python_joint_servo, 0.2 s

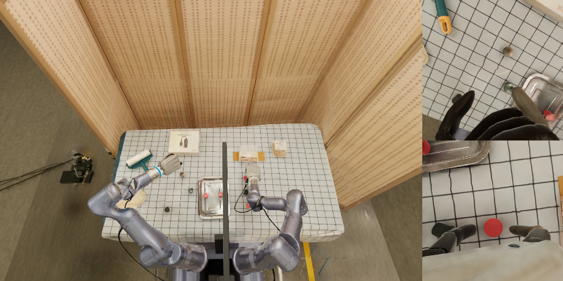R joints 52 -96 26 -87 -6 68 -60, 464 -160 51, 4 34 -94, 99 -12 0, 46, tips -3 92 122, -16 129 142, -25 79 102, -36 78 79, -53 79 71. L joints -71 -39 22 -100 95 56 28, 440 263 259, 7 4 -100, 47 -88 0, 42, tips 36 90 118, 61 124 135, 54 76 86, 61 79 67, 72 81 52. Camera -83 13 1416, 50 3 -86, 3 -100 -2
right.servo_j([0.910, -1.679, 0.450, -1.527, -0.102, 1.179, -1.045])
right.gripper.move(0.046)
right.move_thumb(-0.003, 0.092, 0.122)
right.move_index(-0.016, 0.129, 0.142)
right.move_middle(-0.025, 0.079, 0.102)
right.move_ring(-0.036, 0.078, 0.079)
right.move_little(-0.053, 0.079, 0.071)
left.servo_j([-1.240, -0.675, 0.384, -1.754, 1.665, 0.970, 0.486])
left.gripper.move(0.042)
left.move_thumb(0.036, 0.090, 0.118)
left.move_index(0.061, 0.124, 0.135)
left.move_middle(0.054, 0.076, 0.086)
left.move_ring(0.061, 0.079, 0.067)
left.move_little(0.072, 0.081, 0.052)

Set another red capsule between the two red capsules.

right.servo_j([0.904, -1.722, 0.434, -1.465, -0.134, 1.154, -1.023])
right.gripper.move(0.044)
left.servo_j([-1.241, -0.674, 0.385, -1.753, 1.665, 0.971, 0.486])
left.gripper.move(0.048)
left.move_thumb(0.035, 0.090, 0.118)
left.move_index(0.061, 0.123, 0.135)
